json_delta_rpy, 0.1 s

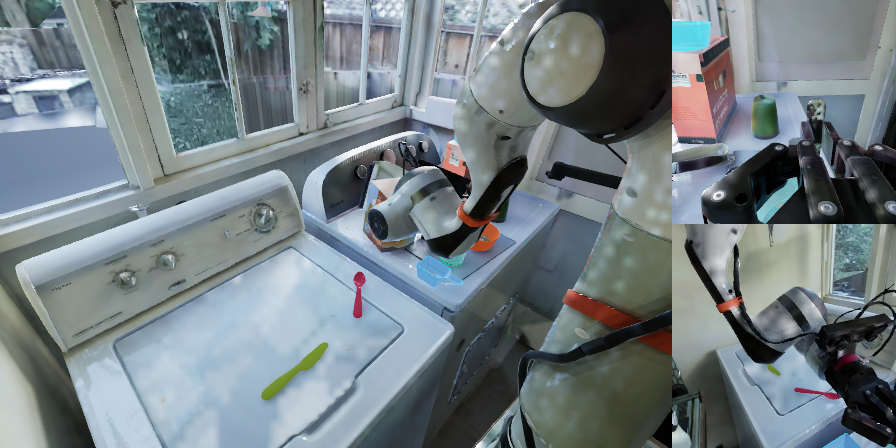R 403 -361 209, -1 -99 -16, -100 1 0, 15. Camera 1 393 652, 66 -50 -56, -61 -80 0

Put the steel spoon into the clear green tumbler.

{"arm": {"position": {"x": 0.2, "y": 0.2, "z": -6.3}, "grip": 0.00}}
